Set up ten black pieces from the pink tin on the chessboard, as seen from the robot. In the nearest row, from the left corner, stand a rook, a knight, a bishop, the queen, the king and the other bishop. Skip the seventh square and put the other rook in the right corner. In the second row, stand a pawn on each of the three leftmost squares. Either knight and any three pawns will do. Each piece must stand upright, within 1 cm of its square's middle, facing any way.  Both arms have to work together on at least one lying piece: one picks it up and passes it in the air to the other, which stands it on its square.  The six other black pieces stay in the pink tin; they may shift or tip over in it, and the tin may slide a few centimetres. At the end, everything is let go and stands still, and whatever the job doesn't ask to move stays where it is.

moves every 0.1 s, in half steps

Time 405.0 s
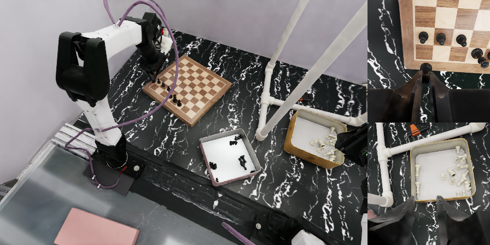C560 R611620308539541582586515451030 L470657393517595525578503437009

L495542518
L495542518
L495538518
L496532515
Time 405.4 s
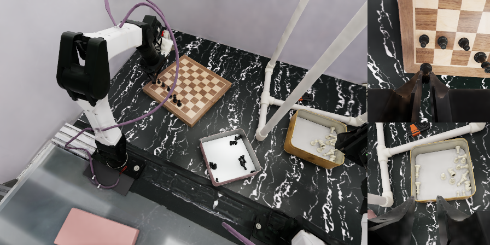C560 R612620308539541582586515451030 L470660393517595525578503437009

L496526515
L495524513
L496524511
L496524511
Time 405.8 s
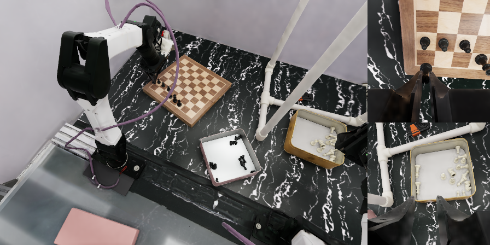C560 R612620308539541582586515451030 L470661394518595526578502437009

L495522509
L498514505
L499504503
hold
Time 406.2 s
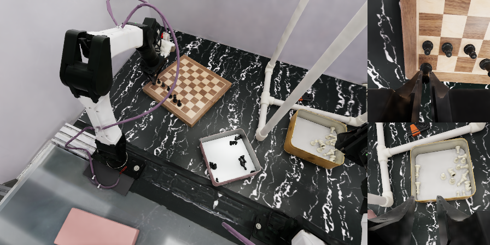C560 R612620308539541582586515451030 L469663395518595524578502438009

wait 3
L499504498498498501500
L498510496496498502500
L499518494493498503500
L498526492491498504500
L498526492491498504500
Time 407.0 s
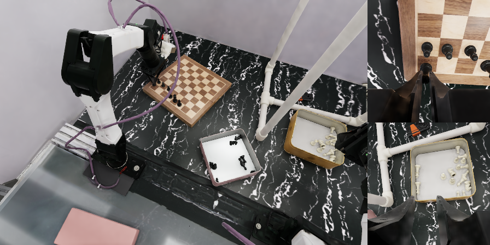C560 R612620308539541582586515451030 L469665395517596522578501438009

L498522492493498503500
L499512494495498503512
L500508496496498502512
L501506497496498502510
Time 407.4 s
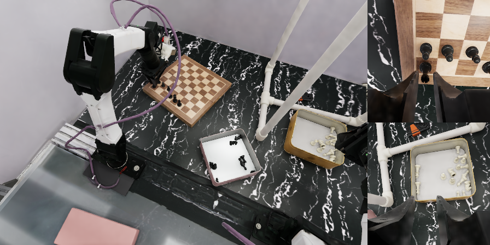C560 R612620308539541582586515451030 L469667394516597520578500438020

L499504498
hold
hold
L500482500504498500500
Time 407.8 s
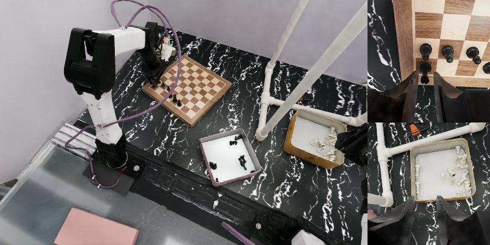C560 R612620308539541582586515451030 L469668394516597520578500438020

L502464504510498498500
L506428495510498498500
L512394488510500498500
L528398465508502498500
L542418443507504501500
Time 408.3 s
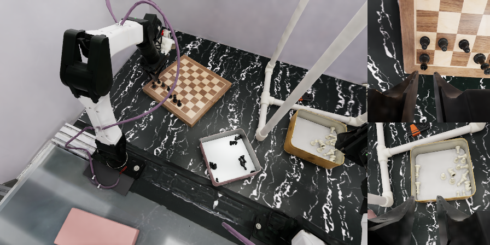C560 R612620308539541582586515451030 L471658393518596523578501437020

L552452417500506504500
L548478405494504507507
L541490404493502508507
L537492408494500507505
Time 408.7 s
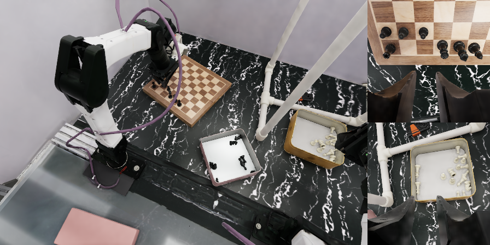C560 R612620308539541582586515451030 L481655381519596520574500432027

L524488434498498505500
L525486435500498504500
L528488432500498504500
L534490420499500507500
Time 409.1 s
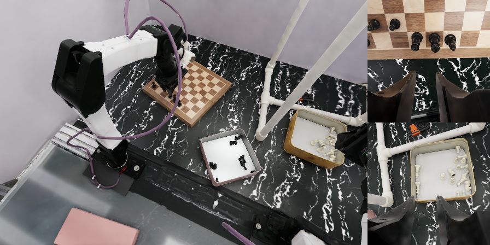C560 R612620308539541582586515451030 L487655371518597518572500431027

L526490433499500507500
L525488435499498507500
L524490434499496507500
L530490422499498507500
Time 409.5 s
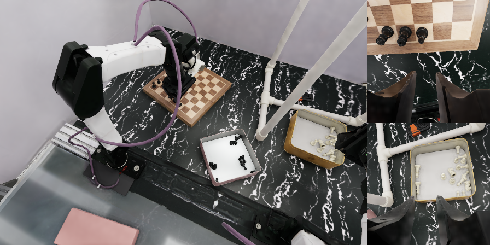C560 R612620308539541582586515451030 L494655362517597516570499428027

L522490437
L520490438500498504500
L522490437501496506500
L529490425501498506500
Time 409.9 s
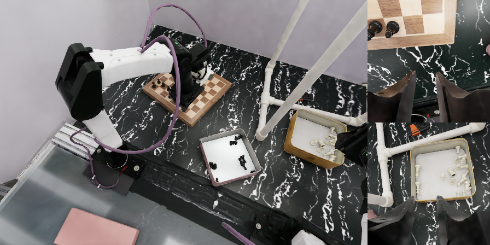C560 R612620308539541582586515451030 L500655354516598514568499427027

L523488436
L524488443503498505500
L528488445503496505500
L538488434503498505500
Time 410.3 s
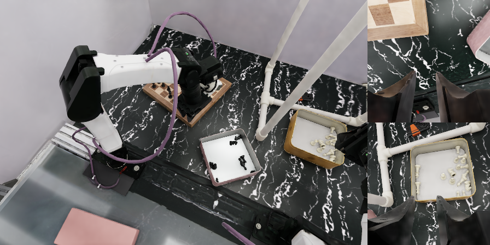C560 R612620308539541582586515451030 L506654341515598512565499424027

L533488447
L534488449502498504500
L534488449503498505500
L544488438503498505500
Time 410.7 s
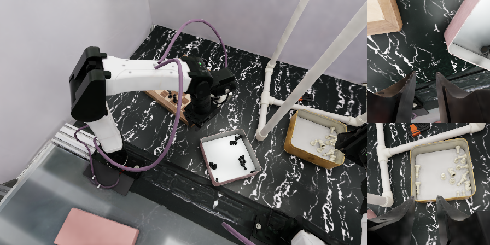C560 R612620308539541582586515451030 L513654332514598510563498423027

L534490449
L531490448503498505500
L531488448503498505500
L543486436503500505500
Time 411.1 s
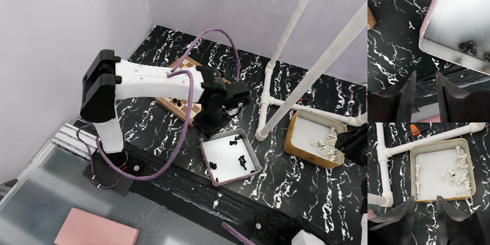C560 R612620308539541582586515451030 L519654323513599508561498421027

L531490448
L528492447503500505500
L529490449503498505500
L538488443503500505500
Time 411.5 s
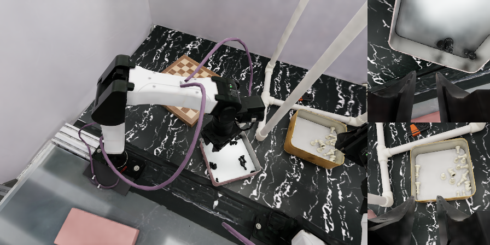C560 R612620308539541582586515451030 L526654313512599506559498420027

L532490445
L514508465
L503520483504498505500
L501524493503496503500
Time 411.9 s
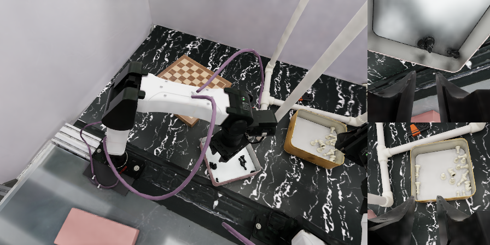C560 R612620308539541582586515451030 L530656307511599505558498418027

L502528495
L502530495
L501528493
L503524492
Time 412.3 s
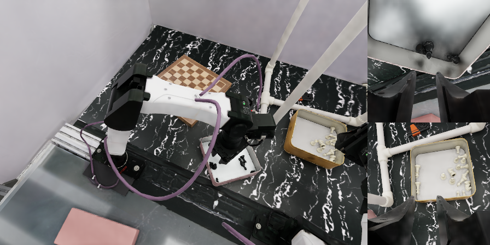C560 R612620308539541582586515451030 L530659306510599505559498419027

L503522492
L503522492
L501522493505502502500
L500516496
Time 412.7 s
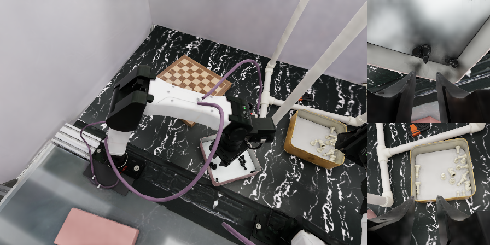C560 R612620308539541582586515451030 L531662305511599505559498419027

L498510496
L497506499
L496504500
L496504500
L496504500
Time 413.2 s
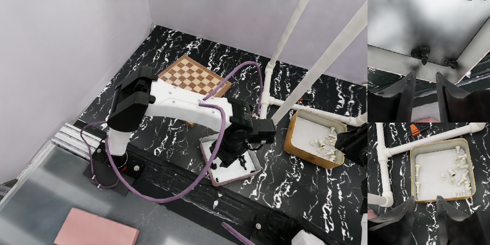C560 R612620308539541582586515451030 L531663305510599505558498419027

L496504500
L496504502
L497502503
L500500504
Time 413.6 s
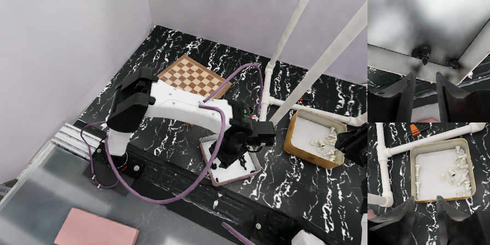C560 R612620308539541582586515451030 L531663305510599507558500418027

hold
hold
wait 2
L500506500
L498512501
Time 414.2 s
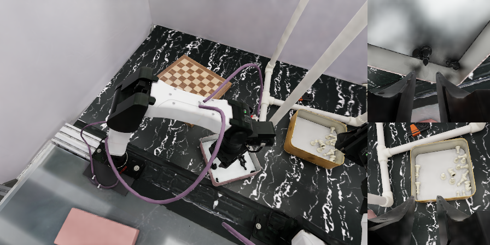C560 R612620308539541582586515451030 L531663305510599508558501419027

L498524501
L496532502
L501530502
L504526500
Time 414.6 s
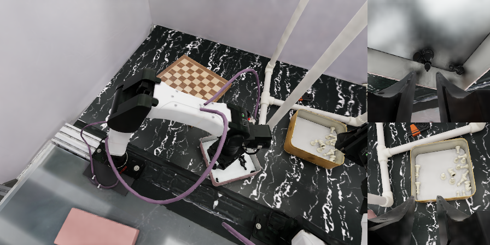C560 R612620308539541582586515451030 L529667305509599508558501419027

L506522499
L504522500
L503522501
L503522501
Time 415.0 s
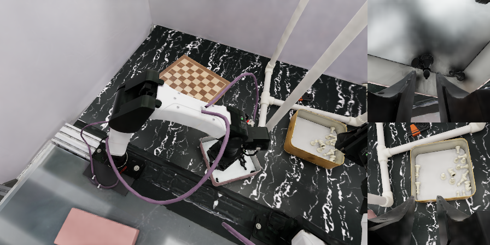C560 R612620308539541582586515451030 L530670305509599508558501419027

L504516500
L504510500
L504506500
hold
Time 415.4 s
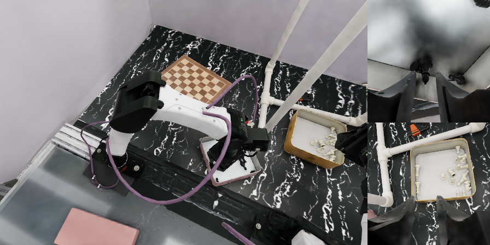C560 R612620308539541582586515451030 L530672305510599508558501419027

hold
hold
hold
hold
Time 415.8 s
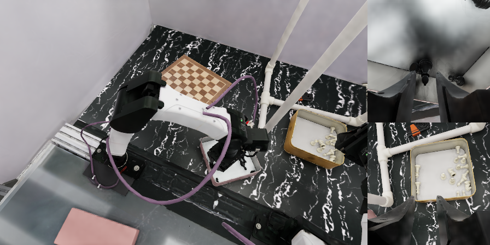C560 R612620308539541582586515451030 L530672305510599508558500419027

hold
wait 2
L500500500498500501480
L500500500498500501480
L500498500498500501487
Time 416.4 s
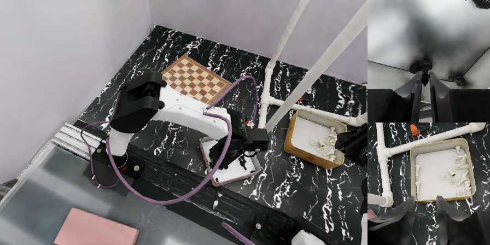C560 R612620308539541582586515451030 L530672305510599508558501419010

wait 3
L498486496
L497472493
L493440485
L490408478
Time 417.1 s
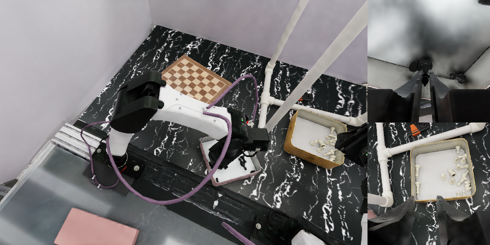C560 R612620308539541582586515451030 L530670305508599508558502419010

L485378483
L473362488500498496500
L454384519500494496500
L441410549500492496500
